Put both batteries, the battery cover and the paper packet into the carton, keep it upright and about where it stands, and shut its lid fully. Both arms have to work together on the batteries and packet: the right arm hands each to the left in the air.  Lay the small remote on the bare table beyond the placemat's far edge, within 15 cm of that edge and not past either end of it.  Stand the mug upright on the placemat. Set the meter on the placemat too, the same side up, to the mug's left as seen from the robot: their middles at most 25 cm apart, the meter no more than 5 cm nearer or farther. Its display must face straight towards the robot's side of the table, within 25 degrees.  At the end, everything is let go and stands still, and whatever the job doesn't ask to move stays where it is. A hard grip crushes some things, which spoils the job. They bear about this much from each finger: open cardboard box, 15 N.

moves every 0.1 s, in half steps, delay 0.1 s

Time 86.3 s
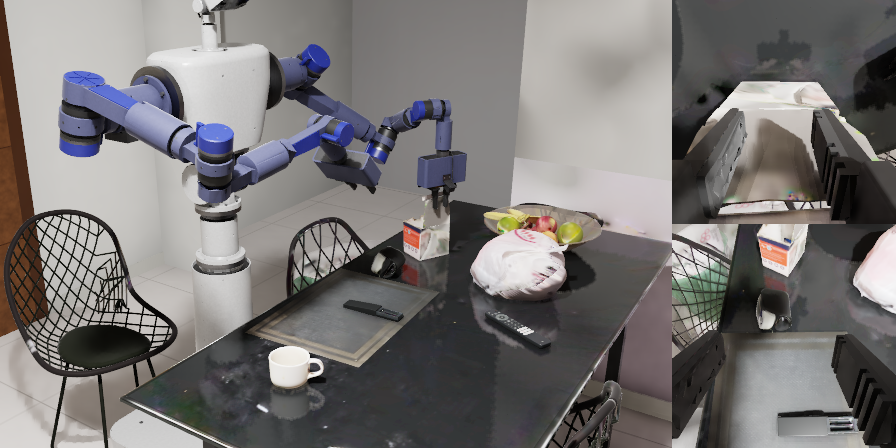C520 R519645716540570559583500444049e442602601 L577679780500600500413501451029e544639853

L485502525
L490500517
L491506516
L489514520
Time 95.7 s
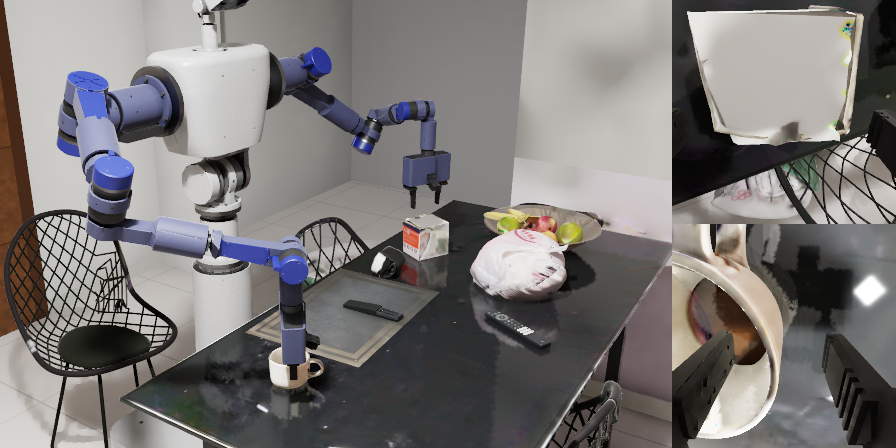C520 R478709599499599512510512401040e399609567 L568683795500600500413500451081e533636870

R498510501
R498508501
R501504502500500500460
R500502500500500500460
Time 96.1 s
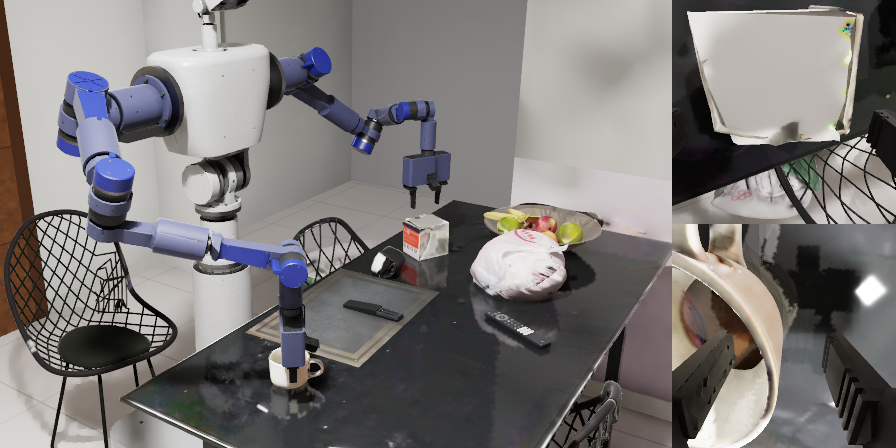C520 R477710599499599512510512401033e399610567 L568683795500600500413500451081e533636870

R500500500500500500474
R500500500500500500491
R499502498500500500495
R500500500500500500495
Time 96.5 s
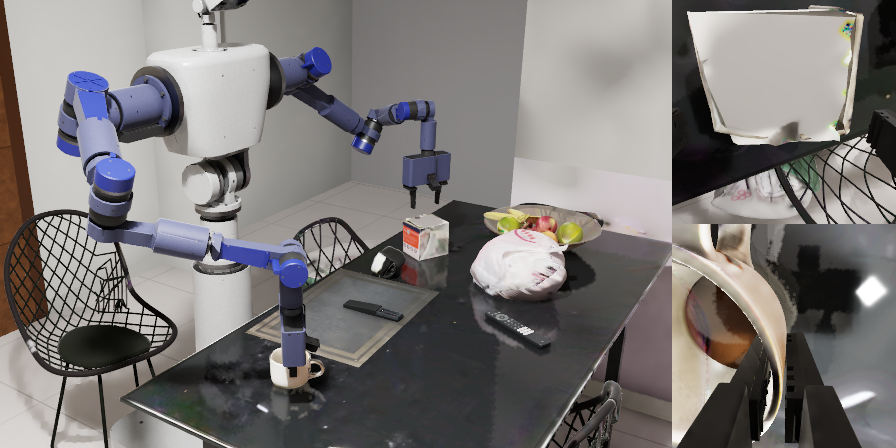C520 R477710600499599512510512401006e399610567 L568683795500600500413500451081e533636870

R500500500500500500495
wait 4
R500456500
R500412500
R503442498
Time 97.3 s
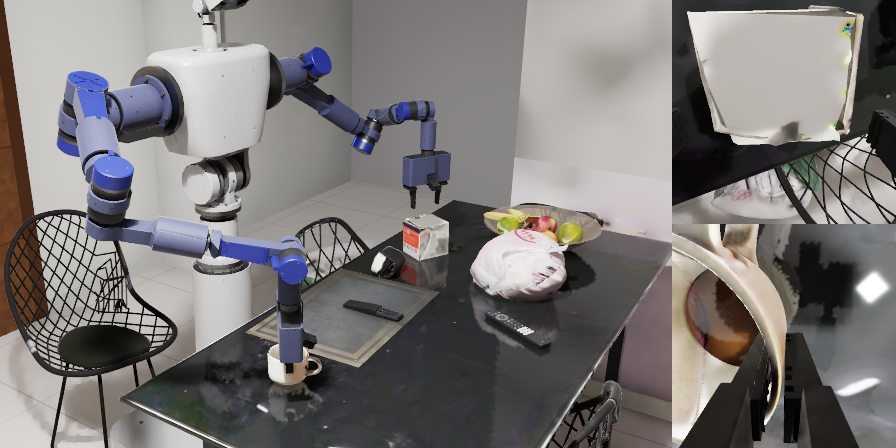C520 R476706601498599512510513401005e399608566 L568683795500600500413500451081e533636870

R502486499
hold
hold
hold
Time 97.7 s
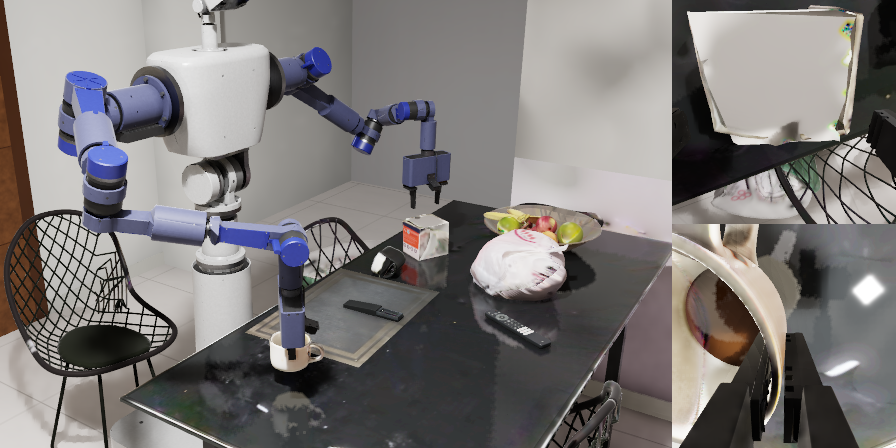C520 R477700600499599512511512401005e399604565 L568683795500600500413500451081e533636870

hold
R506502515e509502503
R517510561e536508517
R529518616e567514534
R533522659501498502495e591516552
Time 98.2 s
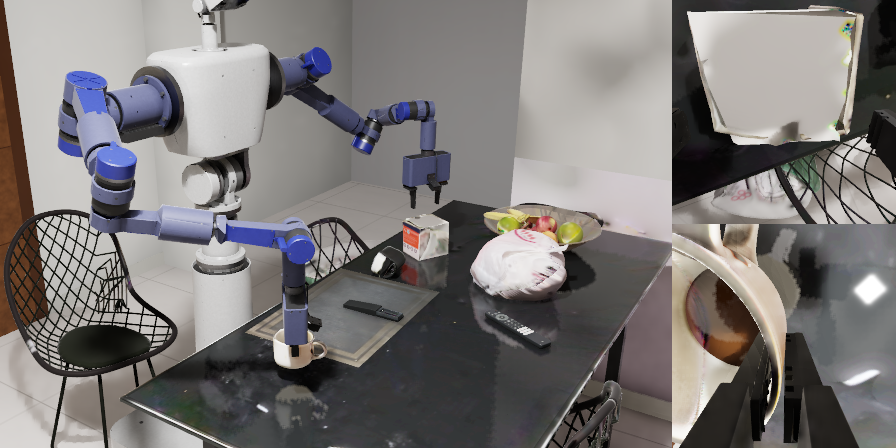C520 R479702608499599512509512401005e404605568 L568683795500600500413500451081e533636870

R528522687e605516569
R517518699e606516580
R504512694e598512586
R494506671e583508582
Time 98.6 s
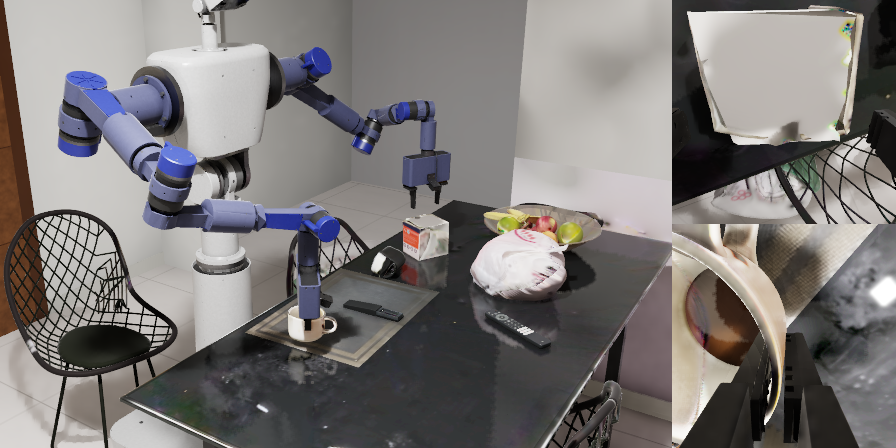C520 R484706648498599512509512401005e424609582 L568683795500600500413500451081e533636870

R488504632499496498495e561504568
R490502577e534500540
R496500529e512500514
R501500504
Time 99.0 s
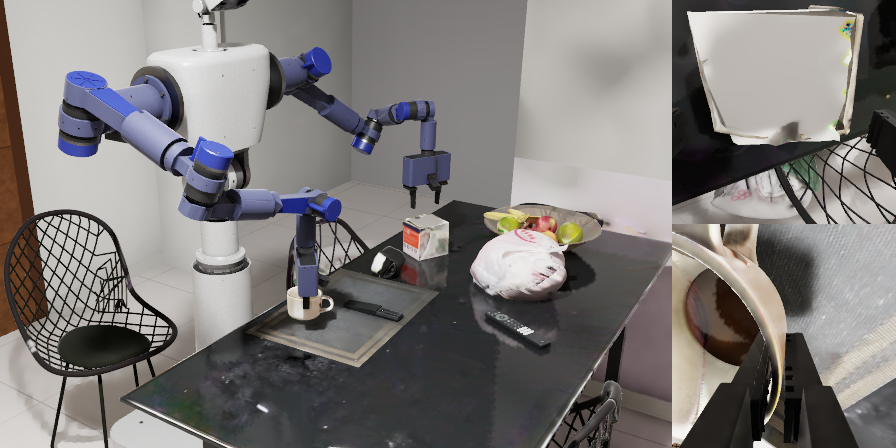C520 R482707672498599512511512401005e436610594 L568683795500600500413500451081e533636870

hold
hold
hold
R500504500
R500508500
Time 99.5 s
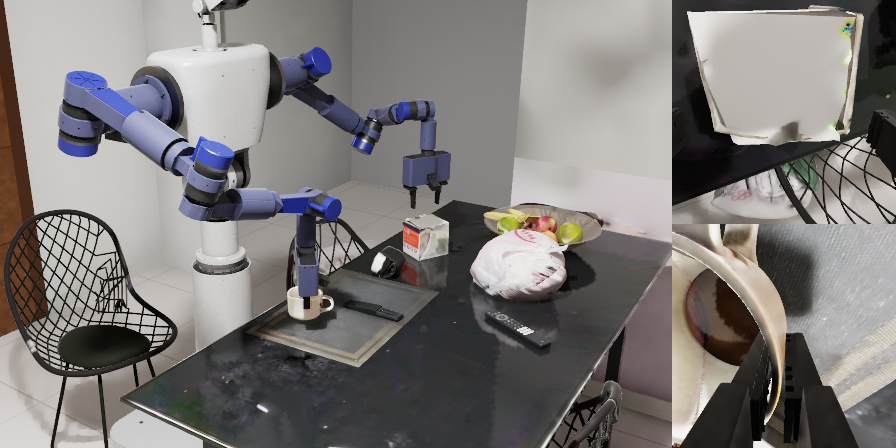C520 R482707672499599512511512401005e436610595 L568683795500600500413500451081e533636870

R500508500
R498508501
R498508501
R500508500
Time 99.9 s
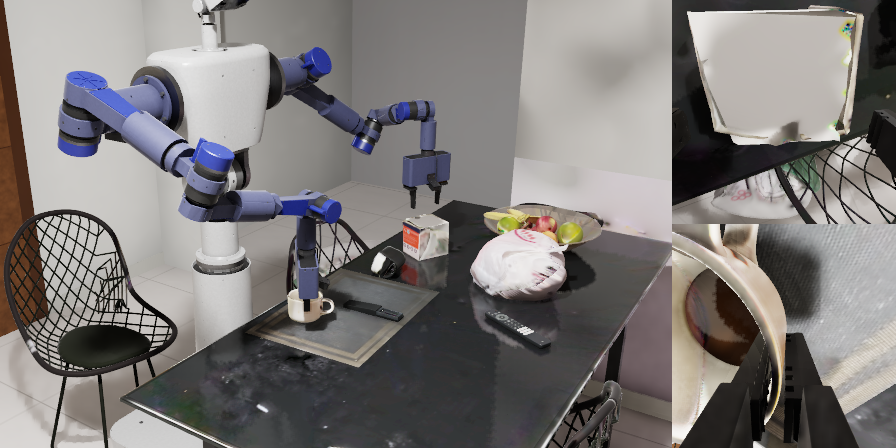C520 R482708672499599511511511401005e436610595 L568683795500600500413500451081e533636870

R500508500
R500508500
R500508500
R500500500
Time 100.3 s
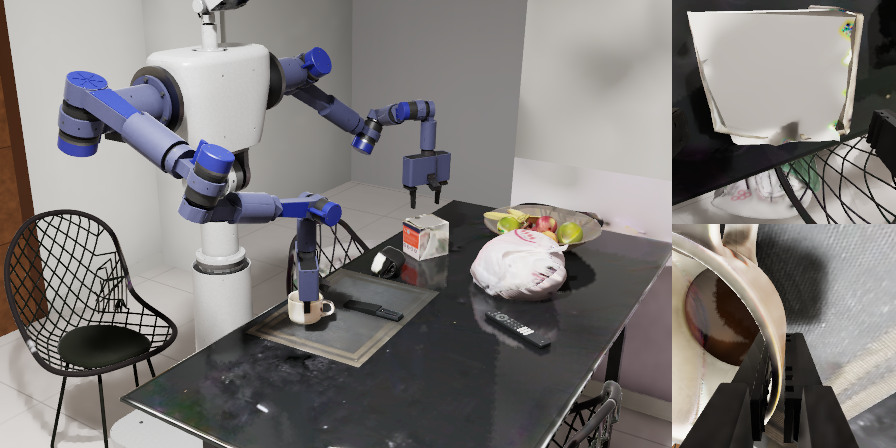C520 R483710672499599512511512401005e436611595 L568683795500600500413500451081e533636870

R500500500
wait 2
R500500500500500500525
R500500500500500500525
R500500500500500500515
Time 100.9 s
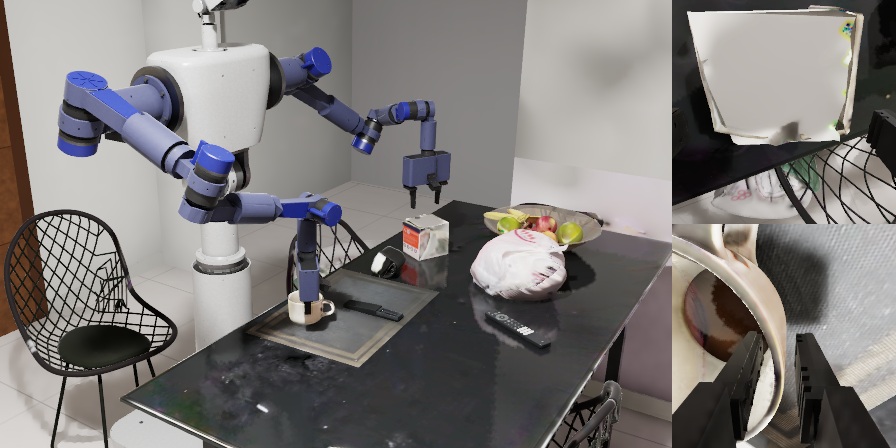C520 R483710672499599512511512401021e436611595 L568683795500600500413500451081e533636870

hold
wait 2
R501476497
R501450494
R498430487
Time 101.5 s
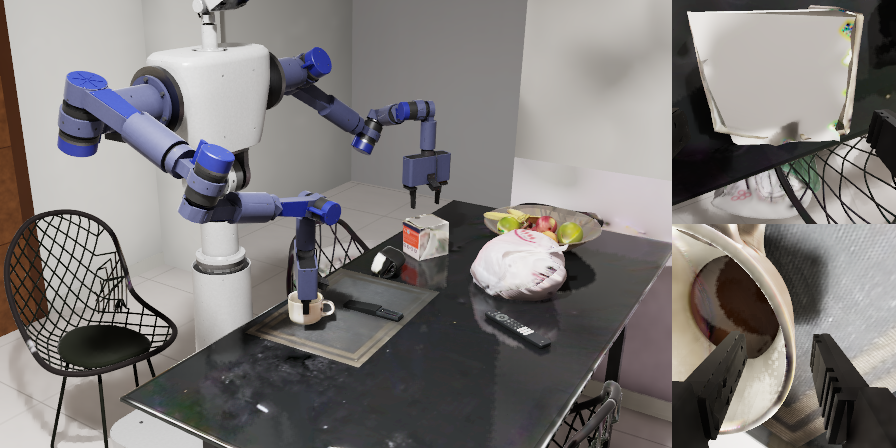C520 R482707672498599512511512401029e435610594 L568683795500600500413500451081e533636870

R498418479
R485426460
R473436443
R470442435
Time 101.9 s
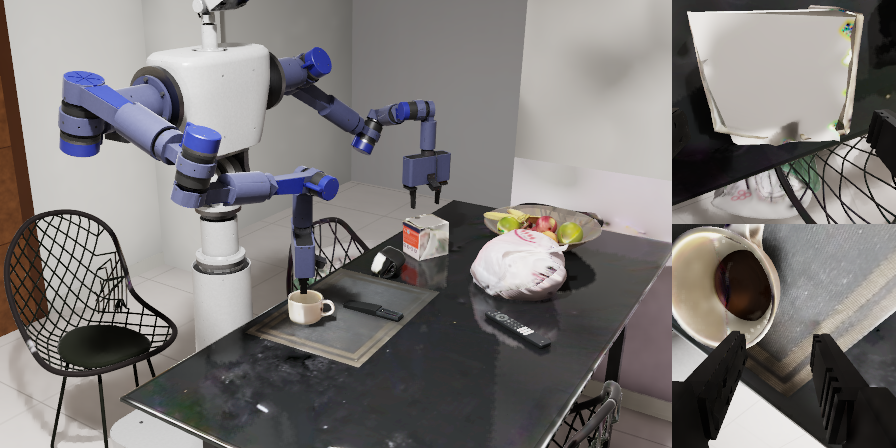C520 R481693668498599513511513401029e433601589 L568683795500600500413500451081e533636870

R469442434
R474450445
R480460456
R489478476
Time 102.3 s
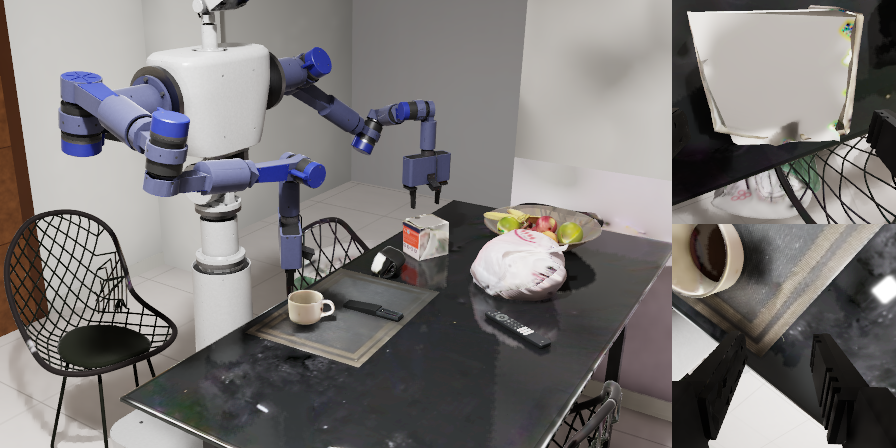C520 R473680653498599512511512401029e423592577 L568683795500600500413500451081e533636870

R498494494
hold
hold
L498500494e504500495
L495502479498496501500e510498490
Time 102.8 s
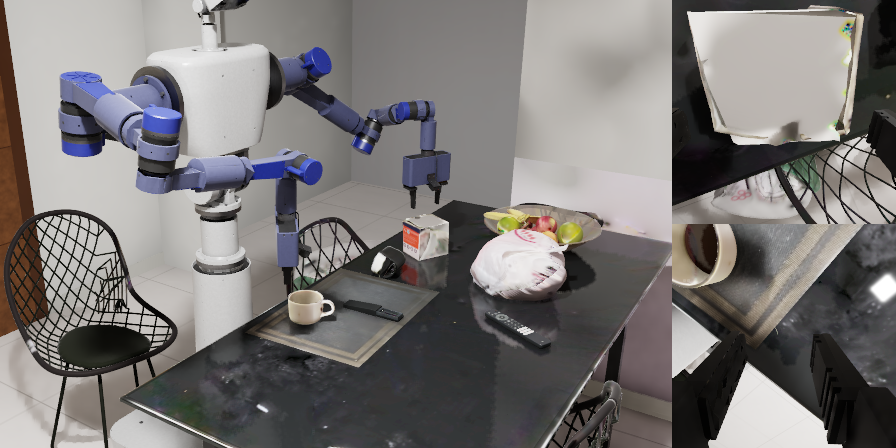C520 R472679651498599512510512401029e421590575 L568683795500600500413500451081e534636869

L491508458497492499500e519496482
L485510442496492498500e526494475
L480512431496490498500e533490467
L474514423497486499500e539486461
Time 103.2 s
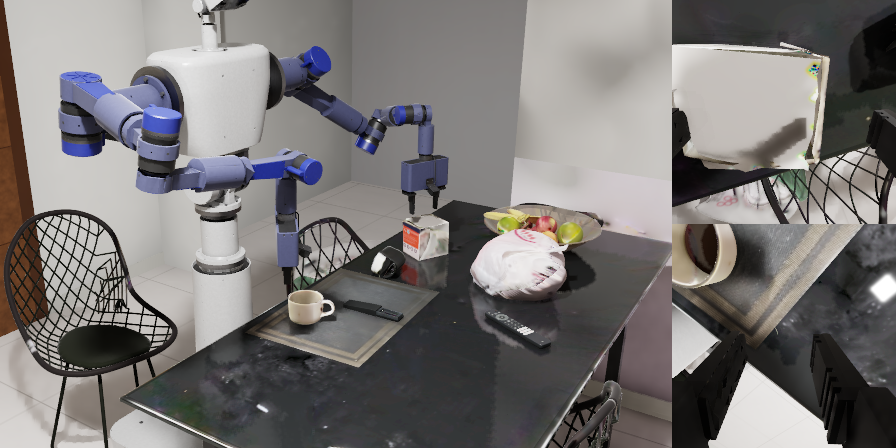C520 R472679651498599512510512401029e421590575 L566684787501600499416500446081e537635867

L467516421496484501500e544482458
L463516421496482501500e543478456
L459520426497482499500e545474452
L459524436500482500500e543470453
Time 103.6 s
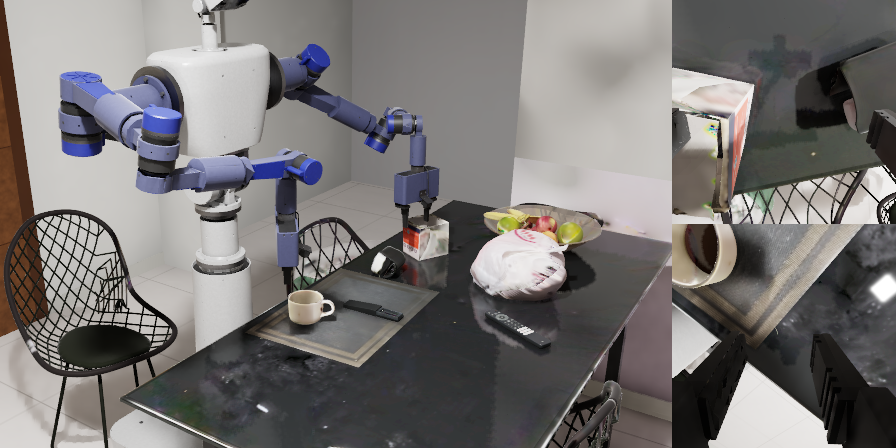C520 R472679651498599512510512401029e421590575 L558689769501600496426498433081e547630856

L458524446501480502500e542468452
L461522457501478502500e538466457
L464522469503478501500e533466460
L469522480503480501500e530468465
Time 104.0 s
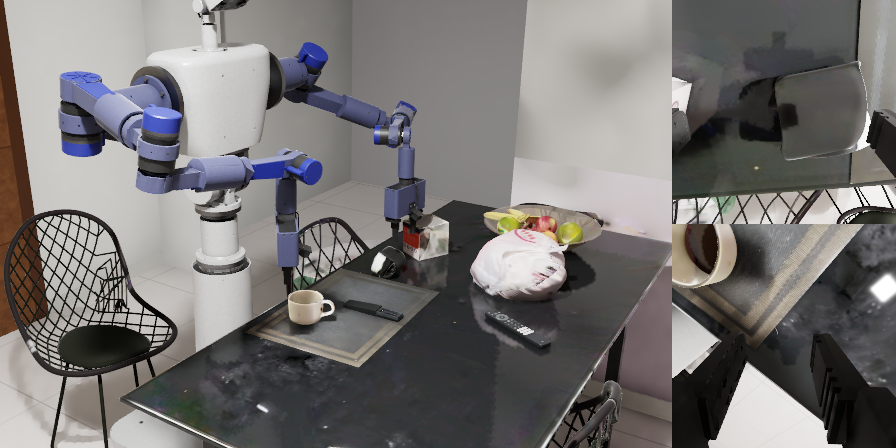C520 R472679651498599512510512401029e421590575 L548695758501600498439498421081e555624847

L477520487504484502500e524470471
L483516492504486502500e519474475
L488512496503488501500e514480481
L493506500502494499500e508488490
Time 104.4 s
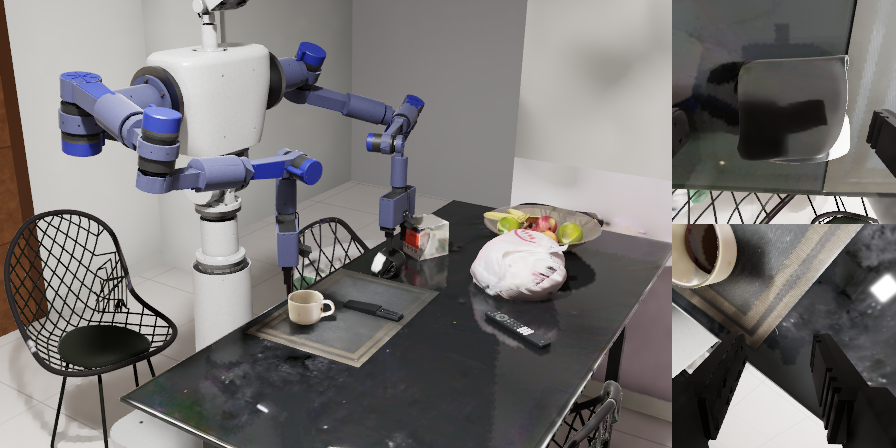C520 R472679651498599512510512401029e421590575 L543699756499600500450500414081e560618841

Le502496496
hold
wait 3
L504506495
L506512491500498500500
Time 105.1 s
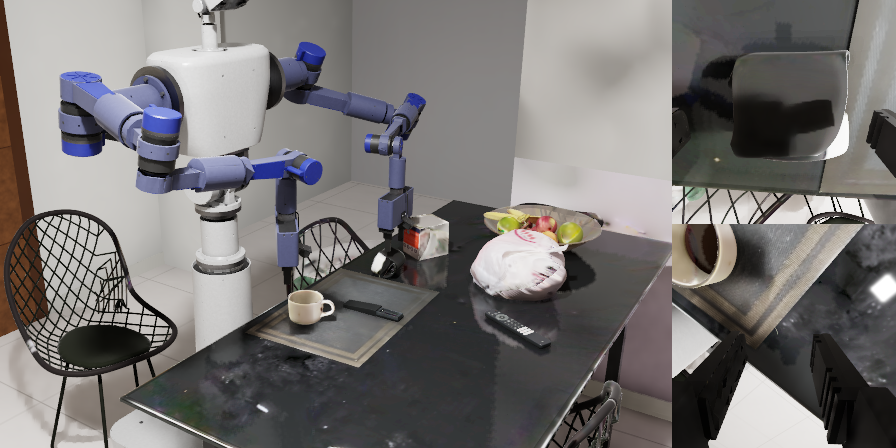C520 R472679651498599512510512401029e421590575 L542700756499600501451500413081e561617840

L504512492
L504510492500498500500
L504510492
L504510492500498500500
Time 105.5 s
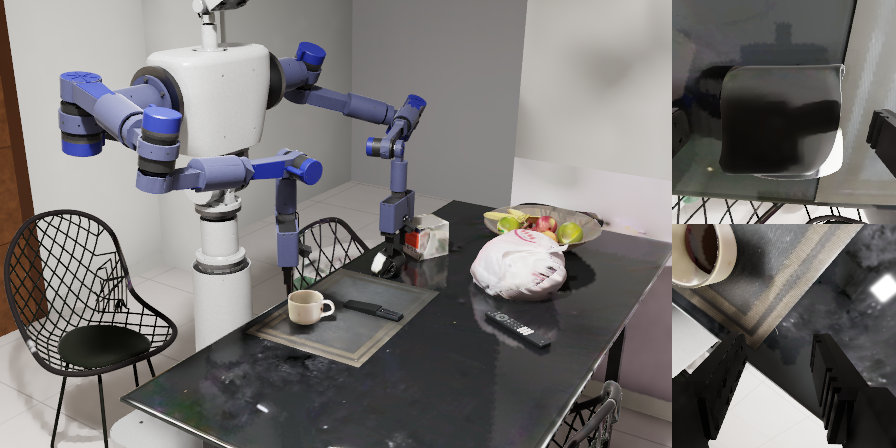C520 R472679651498599512510512401029e421590575 L543702754500600501452500412081e561618838

L502506496
L499506498
L500508500
L500508500
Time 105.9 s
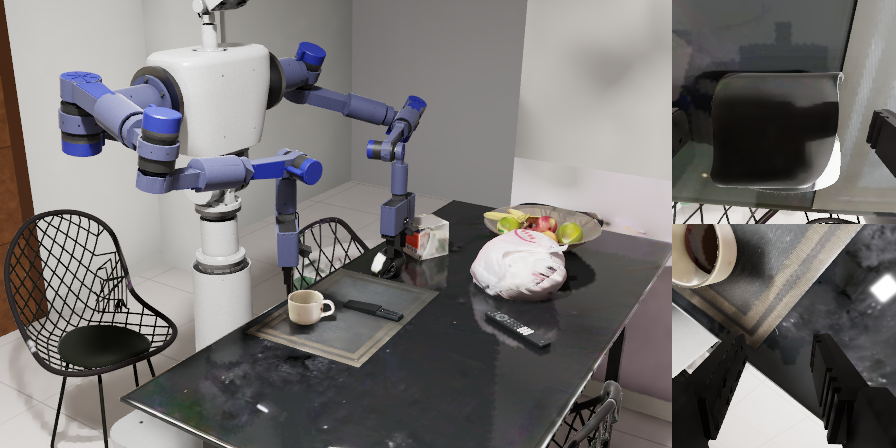C520 R472679651498599512510512401029e421590575 L544704753500600501453500412081e561619837

L500508500
L500508500
L500508500
L500508500
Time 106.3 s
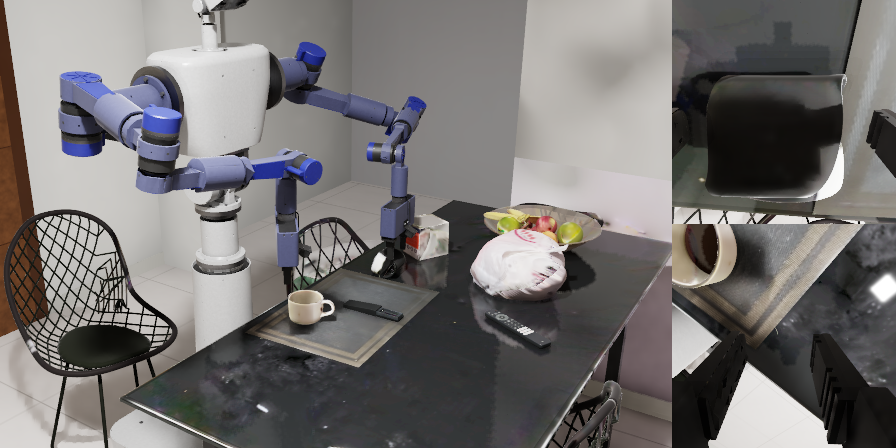C520 R472679651498599512510512401029e421590575 L544705753500600501453500412081e561619837

L500508500
L500508500
L500506500
L500506500
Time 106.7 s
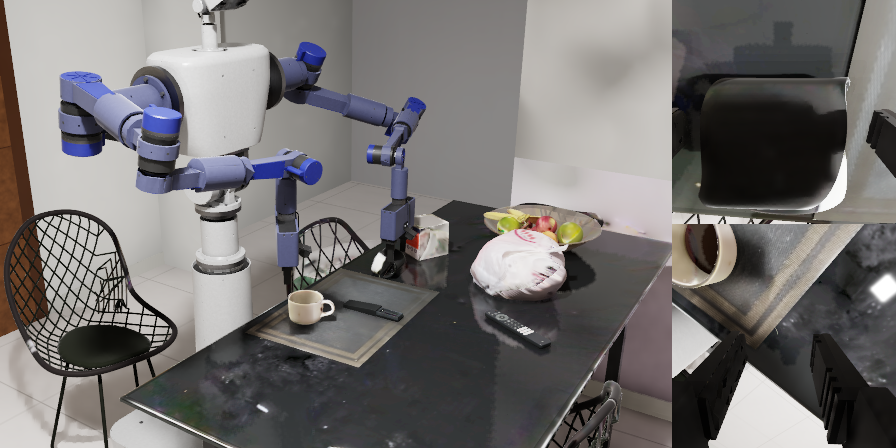C520 R472679651498599512510512401029e421590575 L544707753500600501453500412081e561620837

L500508500
L500508500
L500504500500500500460
L501500502500500500460
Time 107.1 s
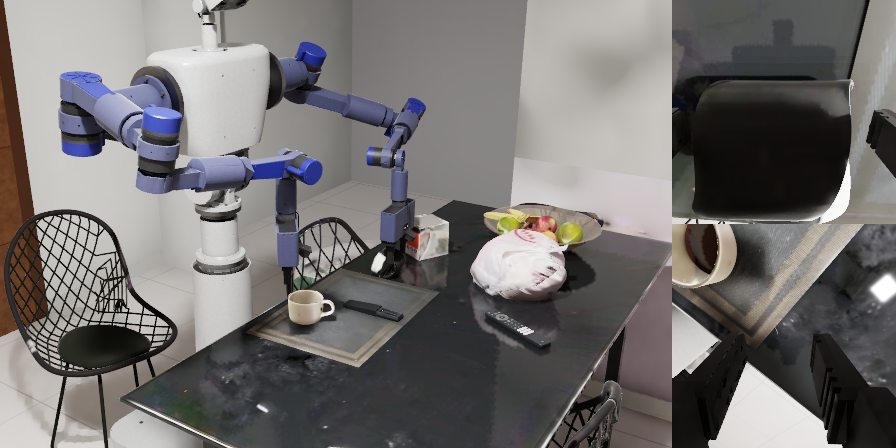C520 R472679651498599512510512401029e421590575 L544708753500600501453500412076e560620837

L498500501500500500460
L500500500500500500460
L500500500500500500460
hold
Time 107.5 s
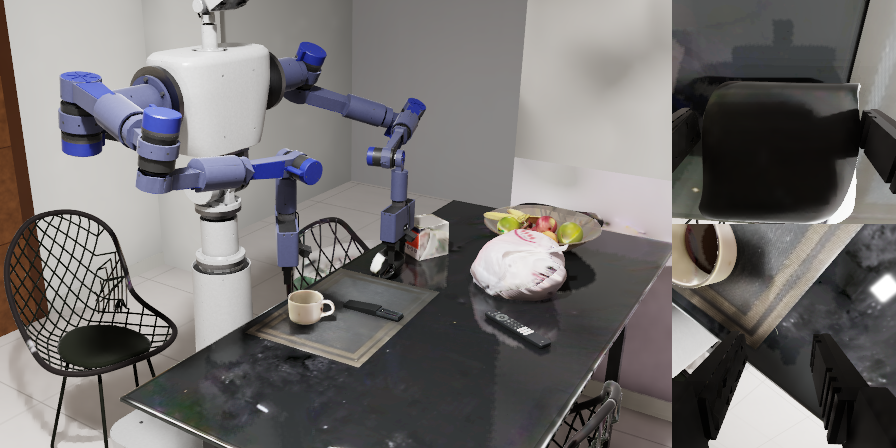C520 R472679651498599512510512401029e421590575 L544708753500600501453500412071e560620837

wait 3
L500456500
L500410500
L503440498
L502486499
hold
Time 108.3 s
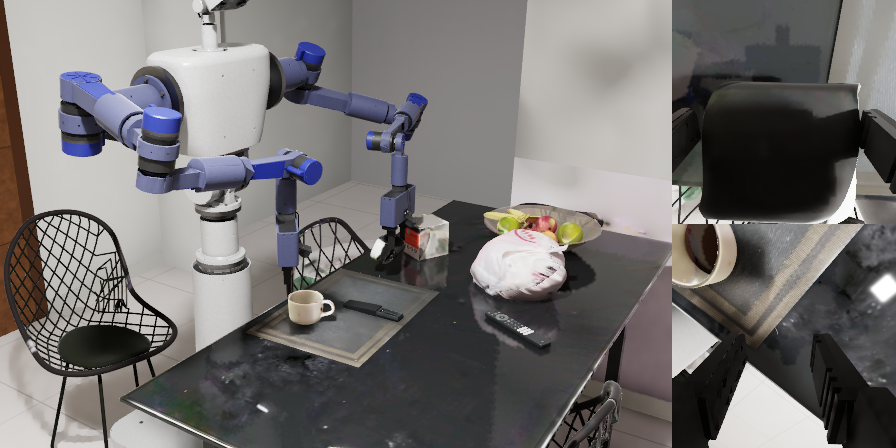C520 R472679651498599512510512401029e421590575 L544697752500600500452500412071e562617836

hold
L489502481e504504478
L457508437499504503490e511512424
L417510389499510503490e513516367
L390508367500514500490e504514328
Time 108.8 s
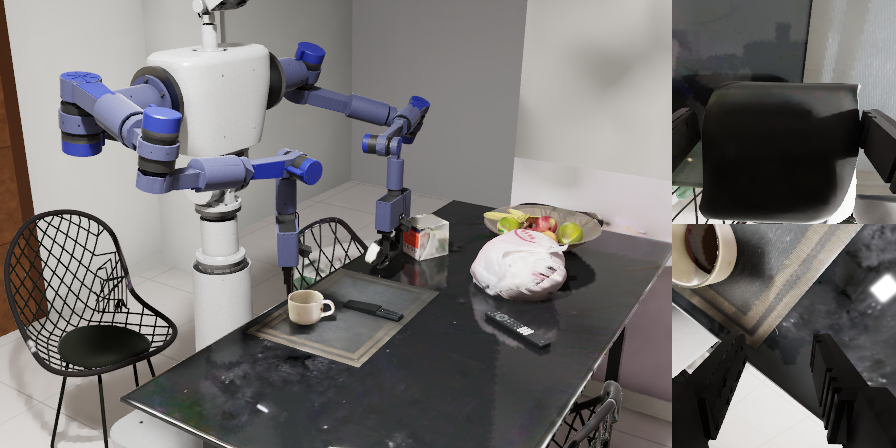C520 R472679651498599512510512401029e421590575 L537699744499600501452500412071e563618826

L380502371500516500490e488506324
L390498396499512498490e479500349
L427498436499508498490e481498404
L471498476e491498462
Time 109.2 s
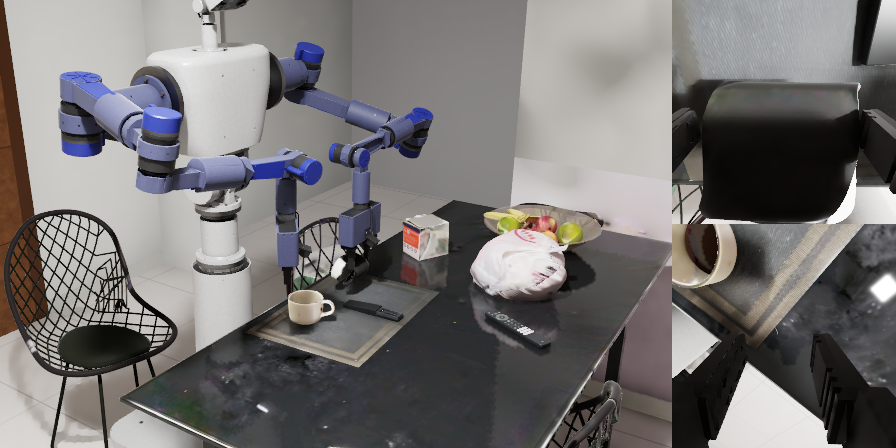C520 R472679651498599512510512401029e421590575 L514699720499600500444500417071e561620794

L495498496
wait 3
L500504500
L500506500
L500508500
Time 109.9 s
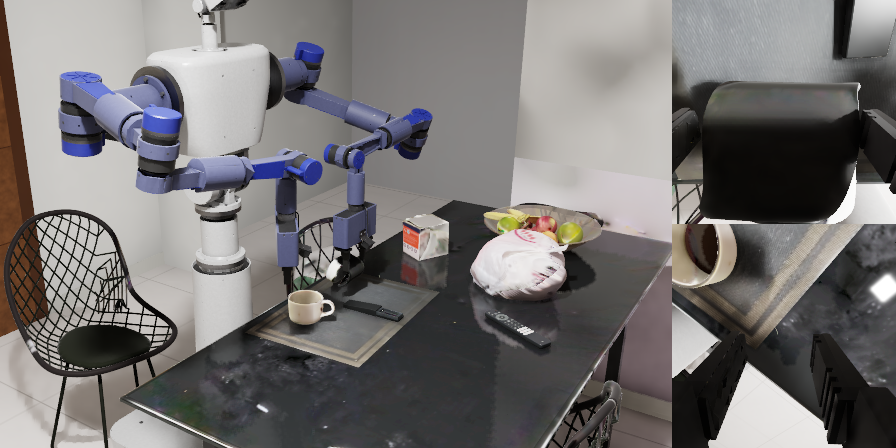C520 R472679651498599512510512401029e421590575 L512699718499600501443500418071e560619790

L500508500
L500508500
L500506500
L500506500
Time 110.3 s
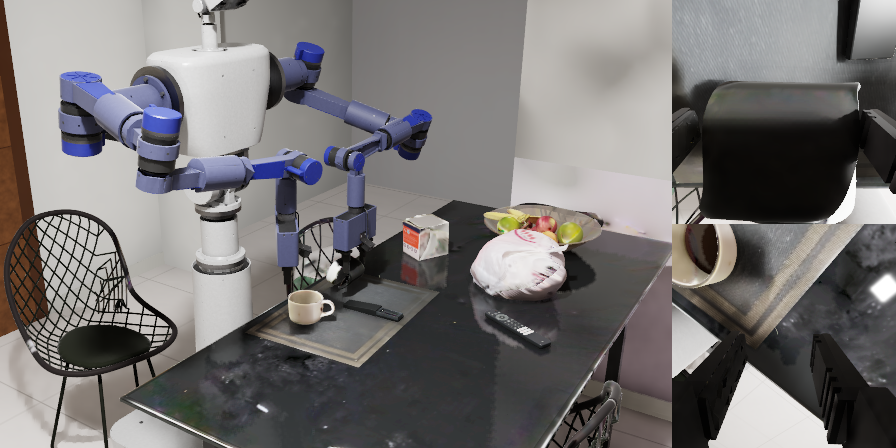C520 R472679651498599512510512401029e421590575 L512701718499600501443500418071e560620790

L500508500
L500508500
L500508500
L499508498
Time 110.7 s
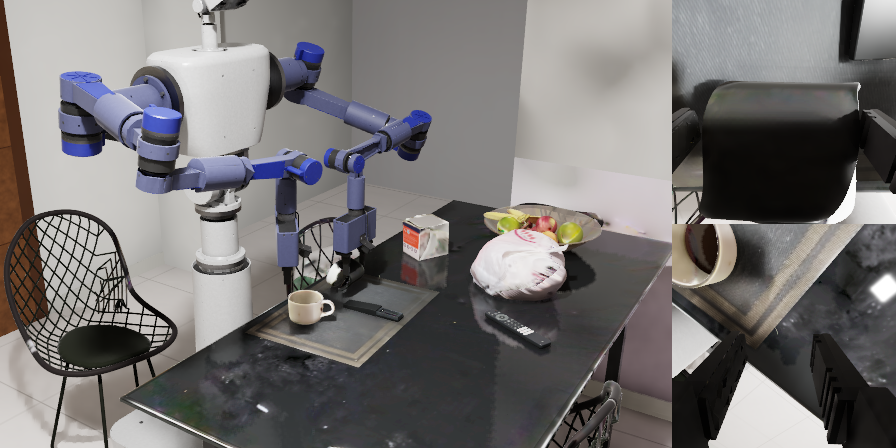C520 R472679651498599512510512401029e421590575 L512702718499600501443500417071e560621791

L499506498
L500506500
L502508499
L500508500
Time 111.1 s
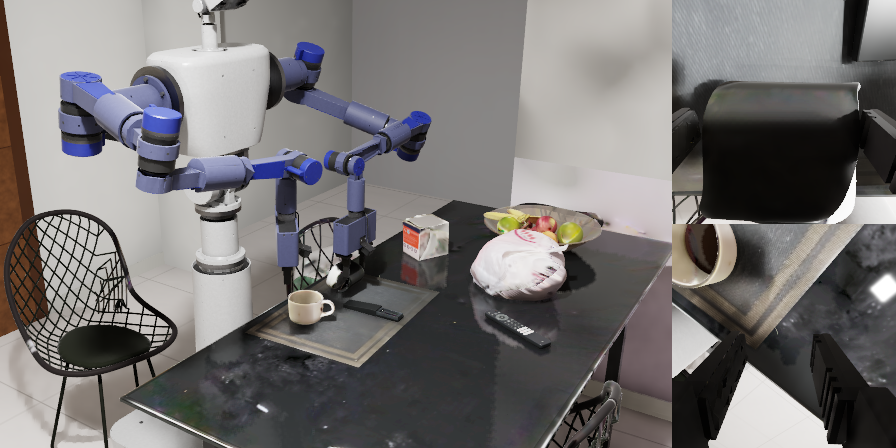C520 R472679651498599512510512401029e421590575 L513704718499600501444500417071e560621791

L500506500
L500508500
L500508500
L500508500
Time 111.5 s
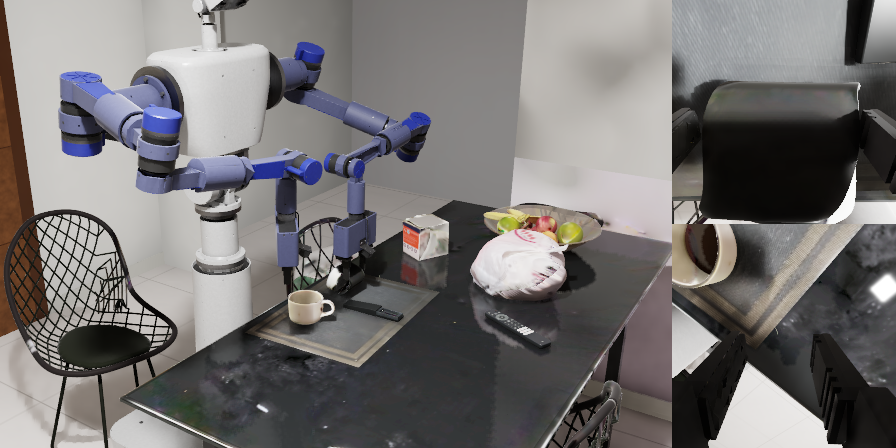C520 R472679651498599512510512401029e421590575 L513706718499600501444500417071e559622791

L500508500
L500506500
L499506498
L499508498
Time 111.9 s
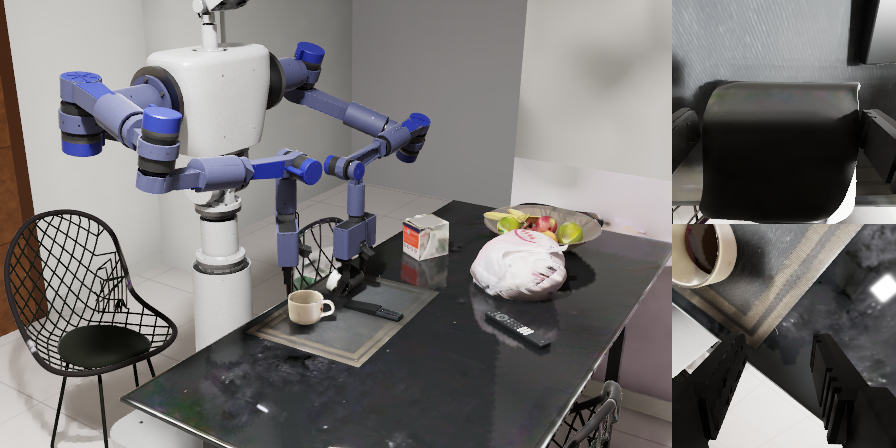C520 R472679651498599512510512401029e421590575 L513707718499600501444500417071e559623791

L500508500
L500500500
L500500500
L500500500
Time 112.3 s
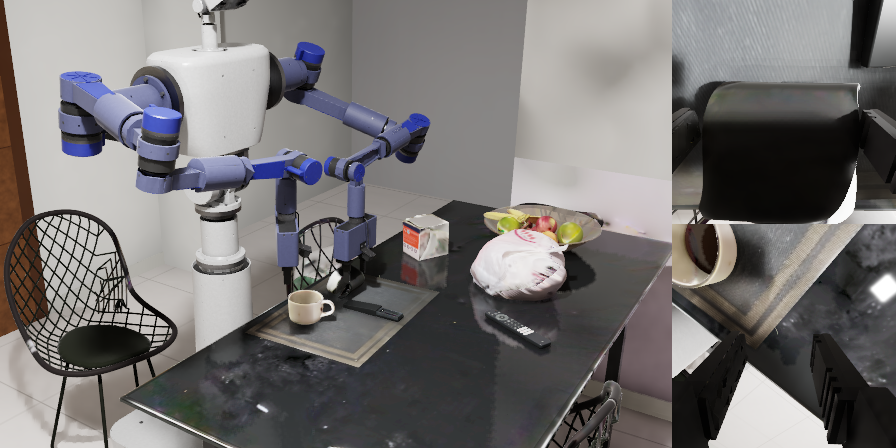C520 R472679651498599512510512401029e421590575 L513708718499600501444500417071e559623791

L500496500
L500496500
hold
L500500500500500500514
L500500500500500500511
L500500500500500500507
hold
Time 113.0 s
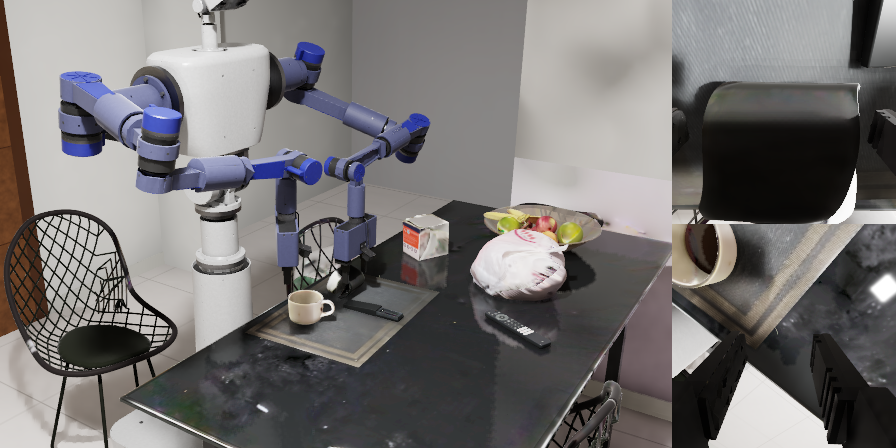C520 R472679651498599512510512401029e421590575 L513708718499600501444500417082e559623791

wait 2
L500476500
L500452500
L502444499
L502444499
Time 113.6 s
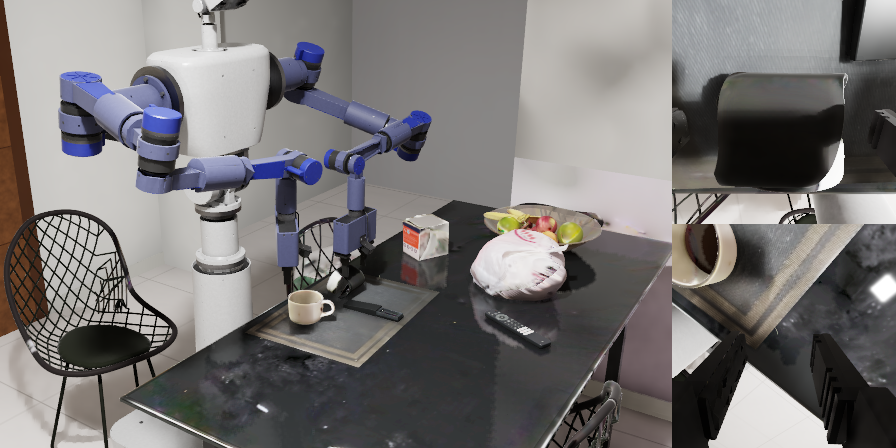C520 R472679651498599512510512401029e421590575 L512703718499600501443500418082e560621791

L502468499
L502494499
hold
hold
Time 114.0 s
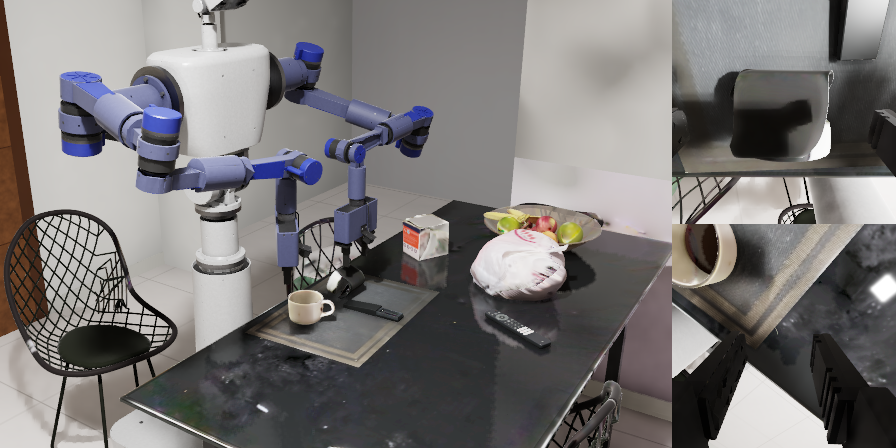C520 R472679651498599512510512401029e421590575 L513695718499600500443500418082e561618790

L504500488e497506495
L517504457496500498500e485522481
L531510425495500496500e471542469
L537518409495498496500e457556459
L536524410e448564456
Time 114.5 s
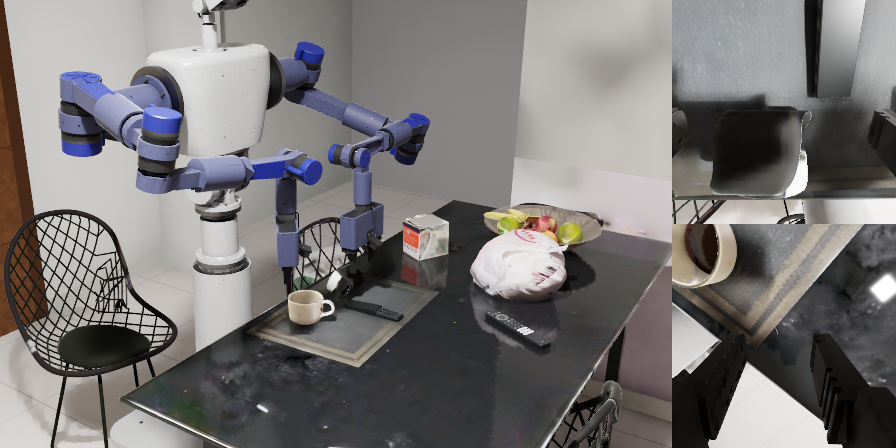C520 R472679651498599512510512401029e421590575 L518697706502600498444499417082e557624786

L532532427501496502500e442564457
L524538450505494504500e442560465
L513536469505494504500e451546471
L504524485505496504500e469528483
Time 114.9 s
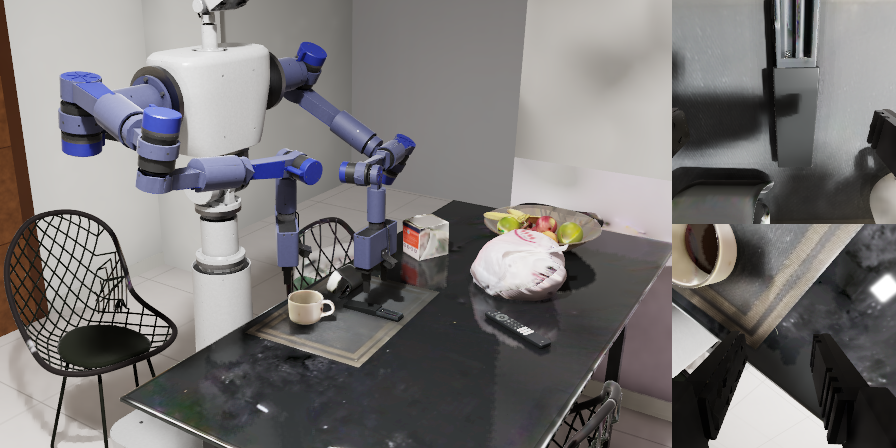C520 R472679651498599512510512401029e421590575 L526704692501600499446500416082e546636778

L499510496e487510492
hold
hold
hold
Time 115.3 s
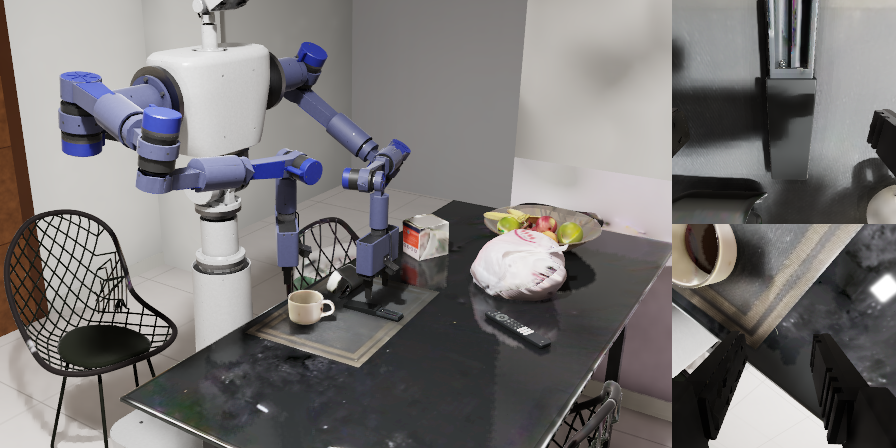C520 R472679651498599512510512401029e421590575 L526706691500600501447501415082e542639776

hold
L499510498500500500478
L499520498500500500478
L499520498500500500490
L496518498
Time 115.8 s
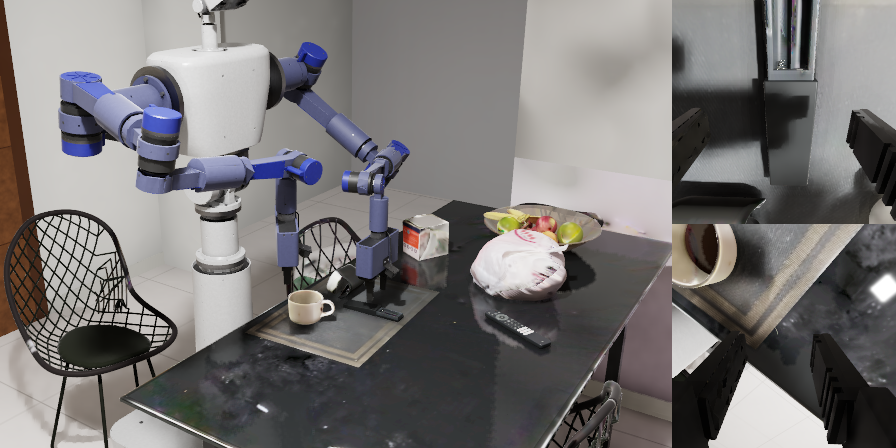C520 R472679651498599512510512401029e421590575 L526708691500600501447501415062e542639776

L496516498
L499516498
L500512500
L499510498
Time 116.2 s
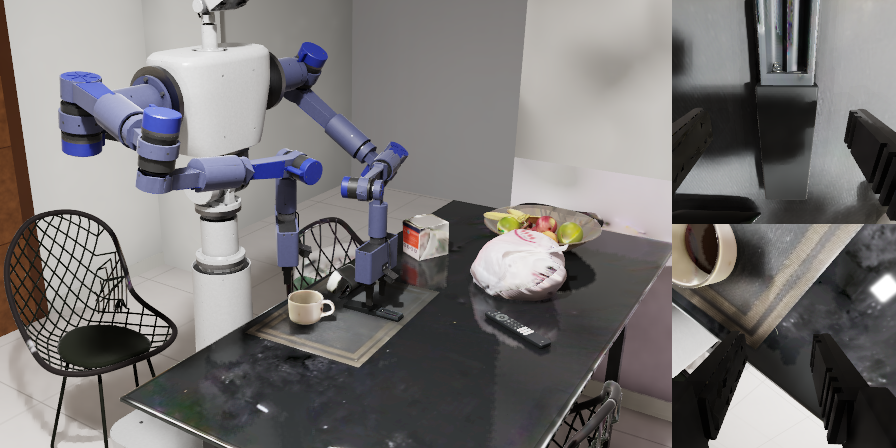C520 R472679651498599512510512401029e421590575 L525711691500600501447501415060e541640776

L499510498
L499510498
L499510498
L498508501
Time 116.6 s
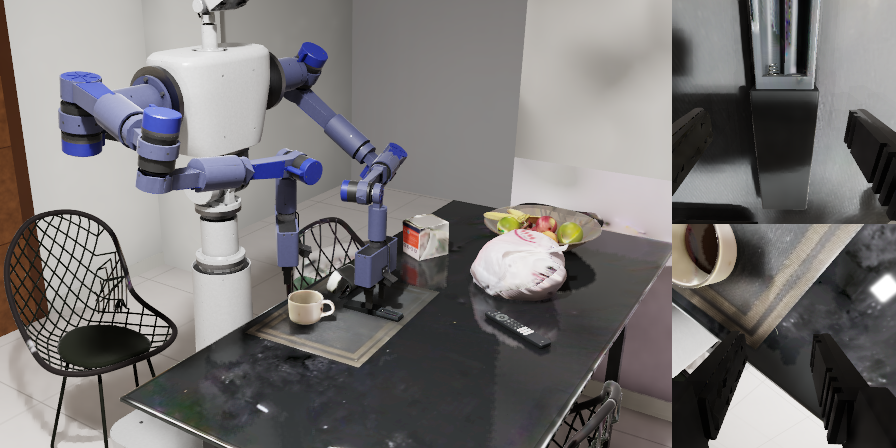C520 R472679651498599512510512401029e421590575 L525714690500600501447501415060e540641775

L498508501
L499508498
L500506500
L500506500
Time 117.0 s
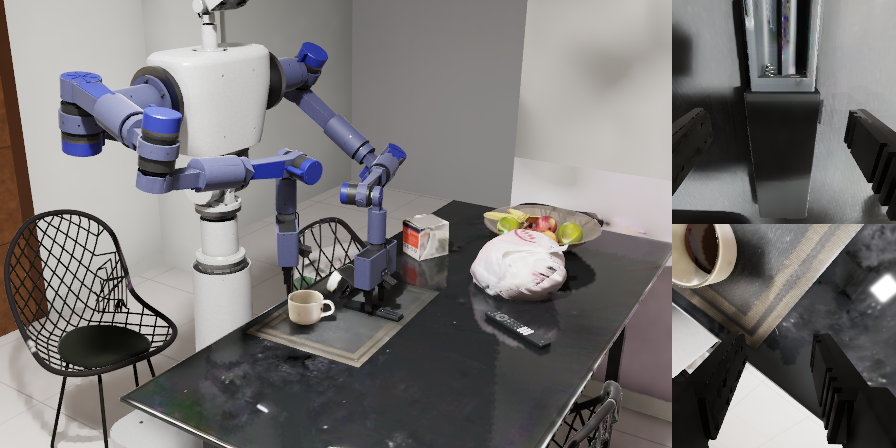C520 R472679651498599512510512401029e421590575 L525715690500600501447501415060e540642775

L499508498500498500500
L499508498
L499508498
L500508500
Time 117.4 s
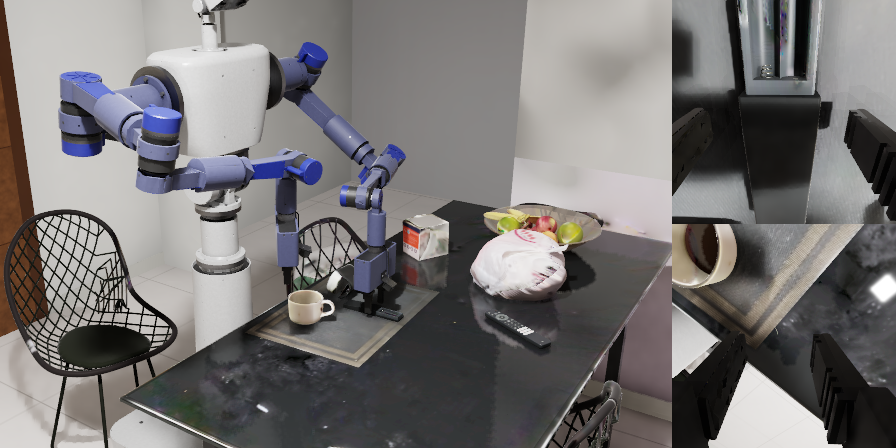C520 R472679651498599512510512401029e421590575 L525717690500600501448501415060e539642775

L500506500
L500506500
L500502500500500500460
L500500500500500500460
